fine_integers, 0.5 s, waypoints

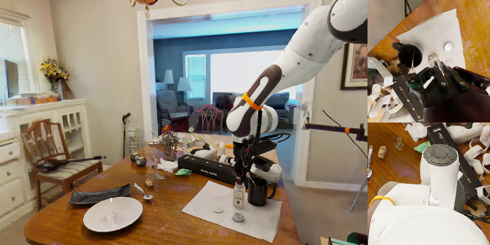R 394 -284 124, -1 1 -100, 40 92 1, 14. Camera 225 542 535, 45 -87 -20, -89 -46 -1
39358,-28412,12360,-6434,-30660,-195,1450

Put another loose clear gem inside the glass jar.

40116,-29399,12121,-6307,-30738,-43,0
